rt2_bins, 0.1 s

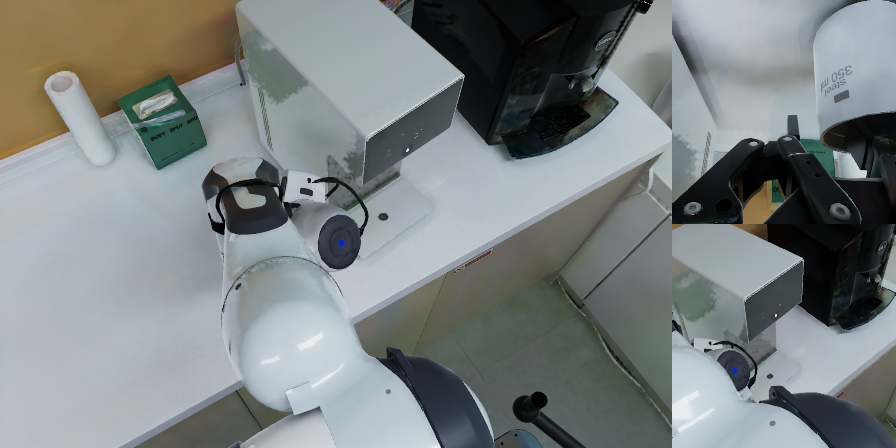R 668 -98 94, 65 11 -75, -17 98 0, 37. Camera 155 26 1019, 41 -23 -88, -48 -88 0

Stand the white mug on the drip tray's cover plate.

0 128 128 128 128 128 128 142
